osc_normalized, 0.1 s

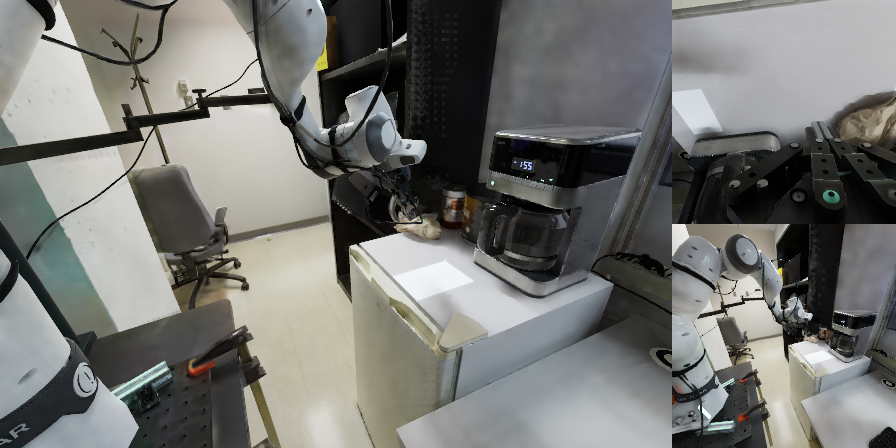R 685 261 158, 41 -1 -91, 14 99 5, 0. Camera 246 -297 463, 33 85 -42, 92 -40 -7

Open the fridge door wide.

[-0.053, 0.048, -0.037, -0.026, 0.064, 0.011, 0.99]
